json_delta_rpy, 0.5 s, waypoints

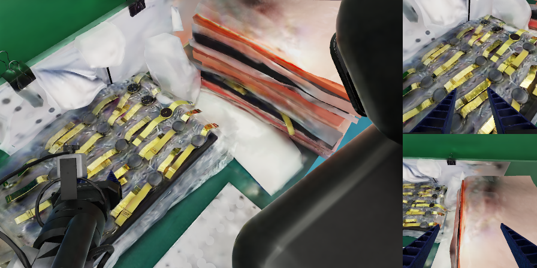R 343 -314 490, 79 23 -58, 29 -96 2, 103. L 388 242 222, 74 -35 -58, -47 -88 -7, 53. Camera 80 179 775, 40 -29 -87, -59 -81 0

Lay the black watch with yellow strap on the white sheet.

{"left": {"position": {"x": 88.4, "y": -153.0, "z": -19.5}, "rotation": {"roll": 12.7, "pitch": 23.6, "yaw": -14.6}, "grip": 0.50}}
